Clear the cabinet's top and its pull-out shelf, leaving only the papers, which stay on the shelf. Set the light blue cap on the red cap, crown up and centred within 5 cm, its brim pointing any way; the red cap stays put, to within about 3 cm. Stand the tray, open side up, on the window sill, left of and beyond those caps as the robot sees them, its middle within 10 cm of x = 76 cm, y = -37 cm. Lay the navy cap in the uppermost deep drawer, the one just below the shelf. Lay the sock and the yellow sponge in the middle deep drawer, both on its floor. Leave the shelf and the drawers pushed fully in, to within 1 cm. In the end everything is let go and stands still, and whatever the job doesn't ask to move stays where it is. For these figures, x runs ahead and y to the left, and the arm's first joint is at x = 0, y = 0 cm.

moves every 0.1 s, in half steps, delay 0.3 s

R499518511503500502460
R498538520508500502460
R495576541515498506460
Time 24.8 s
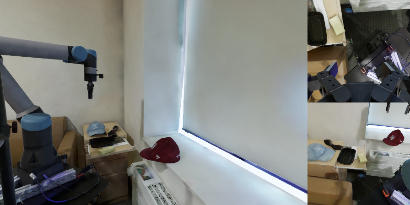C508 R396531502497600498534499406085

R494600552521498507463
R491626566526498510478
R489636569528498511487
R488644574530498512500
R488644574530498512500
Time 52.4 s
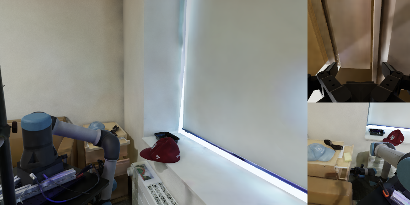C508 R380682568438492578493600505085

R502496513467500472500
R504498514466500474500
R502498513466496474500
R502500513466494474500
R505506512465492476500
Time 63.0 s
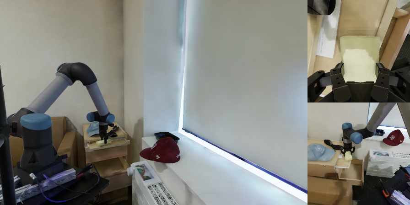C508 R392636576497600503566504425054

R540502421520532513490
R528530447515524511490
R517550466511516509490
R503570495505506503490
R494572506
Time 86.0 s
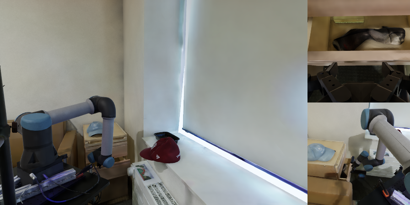C508 R393693577478586546590500543084

R473504549513498505500
R479504534507498504500
R487504518
R487504515
R491504509
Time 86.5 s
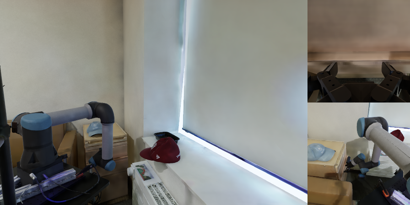C508 R386693592472577558590500543084

R494504503
R497504498
R497504498
R498504499
hold
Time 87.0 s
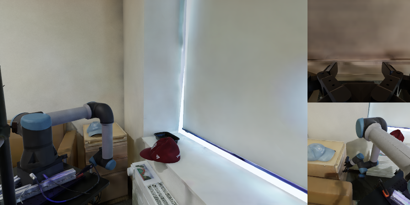C508 R385693594472577558590500544084

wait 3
R498492487504500509460
R498484476509498521460
R496464454522498542460
R497450443531498554471
R491422442544496568487
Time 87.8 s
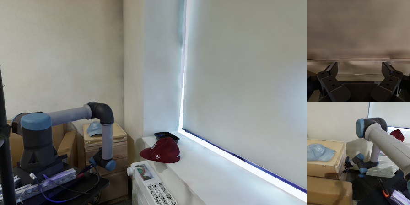C508 R384692592467574559590504544069

R489402455551494572500
R485384466558494576500
R482378474560494577500
R483372477556498580500
R485370478552500582500
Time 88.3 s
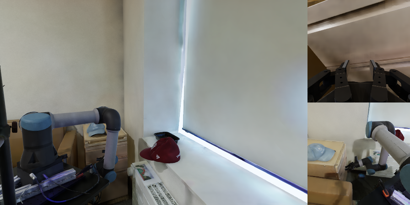C508 R381674581438524574577532554040

R493380484520514578500
R496394491493520574500
R498408495467524564500
R502418497462524555500
R501426498457522544500
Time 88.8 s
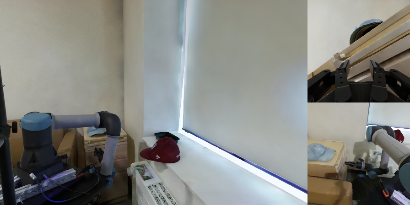C508 R378647577448465578553558562040

R501432498456522537500
R498438499457518531500
R498442499459516525500
R491450504460514521500
R484454505462512518500
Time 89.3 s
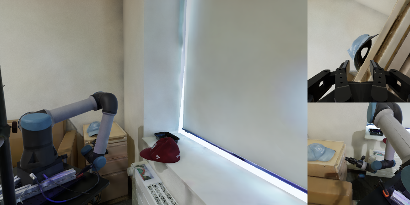C508 R377631576474480595533590528040

R475462509464510512500
R469466510464508507500
R463470513464506503500
R460472514465504501500
R459474516465500497500
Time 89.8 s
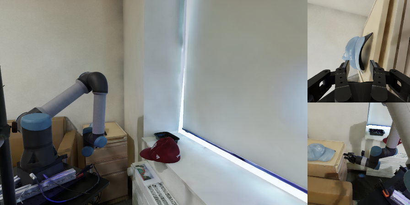C508 R373623577484508598521598496040

R459474516463500496500
R459476516463498493500
R459476516462496490500
R464478514467494489500
R469480515472492489500
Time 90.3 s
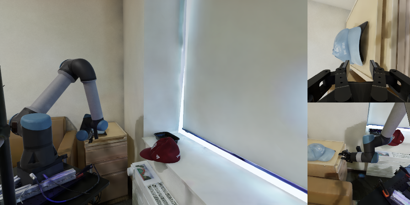C508 R364618580486534593521593469040

R478484511480494491500
R483486509485496494500
R494490503495498497500
R500492504
R503494502
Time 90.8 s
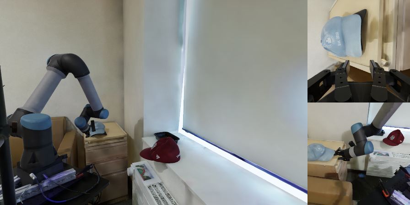C508 R356615582485557581530580448040

R503496502
R502496501
R503496502
R502496501
hold
hold
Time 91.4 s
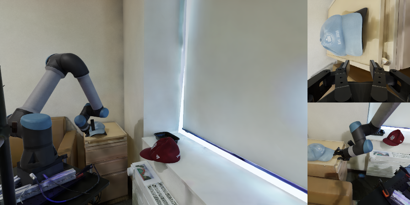C508 R356615582485558580530580448040

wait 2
R505510516506498497500
R510520531512496495500
R513532546518492492500
R516536550520490493500
R514536553521490491500
R512534553520492493500
R504524546512496495500
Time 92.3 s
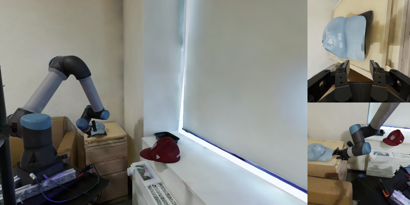C508 R358619589484550585536583458040

R499518538508496498500
R494510531
R493508528
R493506517
R494506506
